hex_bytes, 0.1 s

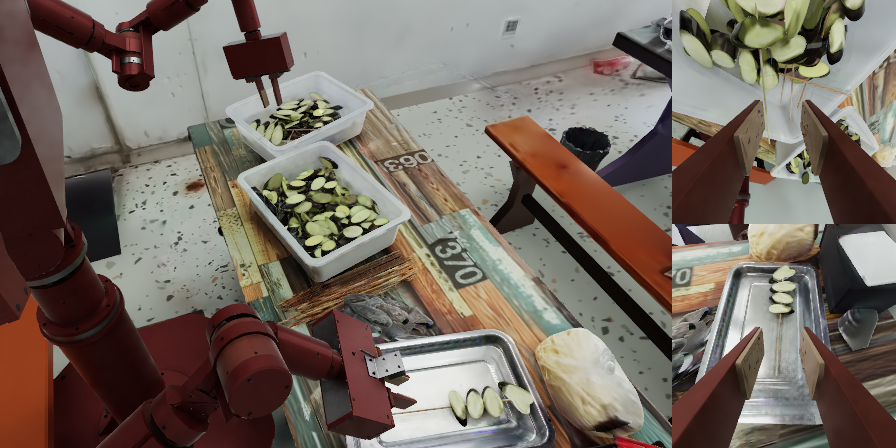R 86 634 309, 68 72 12, 17 1 -99, 27. L -154 599 1014, 21 95 -23, 94 -26 -21, 26. Camera 751, 0 71 71, 100 1 0

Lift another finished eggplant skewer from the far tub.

800800800800800800A1F8098008027FD7FF809A12
